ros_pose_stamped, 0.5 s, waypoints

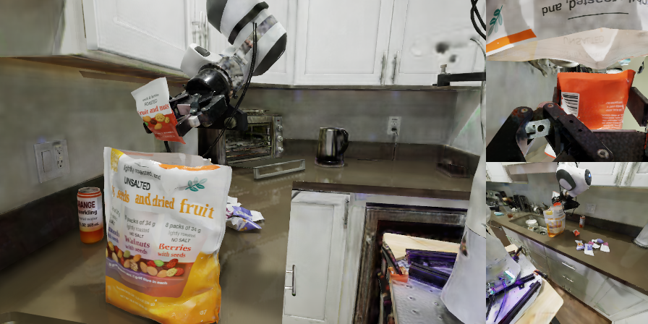R 535 129 317, 13 88 -46, -99 14 0, 69. Camera 236 527 366, 35 -91 -21, -93 -36 1
pose: {position: {x: 0.5346, y: 0.1289, z: 0.3171}, orientation: {x: -0.561, y: 0.646, z: 0.339, w: 0.392}}
gripper: {position: 0.0694}

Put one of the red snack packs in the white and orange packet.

pose: {position: {x: 0.5220, y: 0.1431, z: 0.3069}, orientation: {x: -0.559, y: 0.652, z: 0.335, w: 0.389}}
gripper: {position: 0.0296}
